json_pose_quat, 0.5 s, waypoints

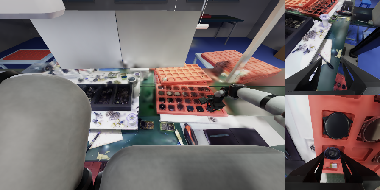R 497 -431 43, -5 -4 -100, 100 4 -5, 45. L 231 363 170, 26 -74 -61, -94 -34 1, 55. Base. Camera 65 60 635, 69 0 -72, 0 -100 0
{"right": {"position": [0.497, -0.431, 0.043], "rotation": [0.004, -0.694, -0.720, 0.029], "gripper": 0.045}, "left": {"position": [0.231, 0.363, 0.170], "rotation": [0.257, 0.738, -0.512, 0.357], "gripper": 0.055}, "base": [0.000, 0.000, 0.000]}

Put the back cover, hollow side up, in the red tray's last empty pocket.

{"right": {"position": [0.497, -0.427, 0.043], "rotation": [0.005, -0.692, -0.721, 0.027], "gripper": 0.038}, "left": {"position": [0.230, 0.362, 0.170], "rotation": [0.256, 0.739, -0.511, 0.356], "gripper": 0.056}}
